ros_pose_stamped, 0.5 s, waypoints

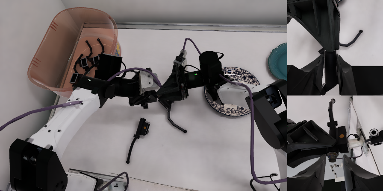R 329 83 166, -14 99 -10, -17 -12 -98, 29. L 320 111 175, 17 -80 -58, -98 -15 -9, 22. Camera 2 3 876, 40 18 -90, 7 -98 -16
right_pose: {position: {x: 0.3290, y: 0.0830, z: 0.1659}, orientation: {x: -0.740, y: 0.016, z: 0.107, w: 0.664}}
right_gripper: {position: 0.0294}
left_pose: {position: {x: 0.3204, y: 0.1109, z: 0.1749}, orientation: {x: 0.660, y: -0.594, z: 0.373, w: 0.270}}
left_gripper: {position: 0.0219}

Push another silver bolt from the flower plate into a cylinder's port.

right_pose: {position: {x: 0.3354, y: 0.0388, z: 0.1634}, orientation: {x: -0.769, y: -0.002, z: 0.070, w: 0.636}}
right_gripper: {position: 0.0304}
left_pose: {position: {x: 0.3600, y: 0.1709, z: 0.2142}, orientation: {x: 0.710, y: -0.536, z: 0.404, w: 0.214}}
left_gripper: {position: 0.0000}
